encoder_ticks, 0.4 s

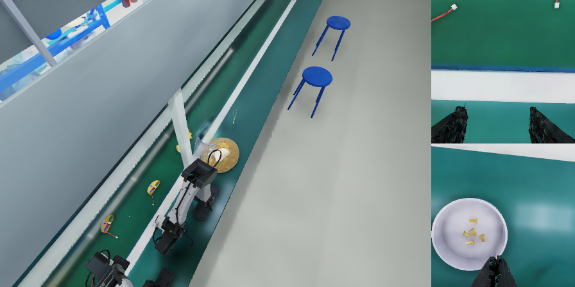R joints 83 84 43 -49 18 79, 80 -25 40, 32 -5 -95, 5 -100 7, 4. L joints -7 47 40 -60 -3 -7, 186 216 126, 39 1 -92, 0 -100 -1, 49. Camera -203 64 1147, 24 -49 -84, -90 -44 0
2994,3001,2537,1488,2258,2948,4,1965,2588,2507,1364,2013,1967,49

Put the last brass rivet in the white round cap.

3011,3012,2561,1497,2302,3004,0,1959,2589,2507,1362,2009,1956,50
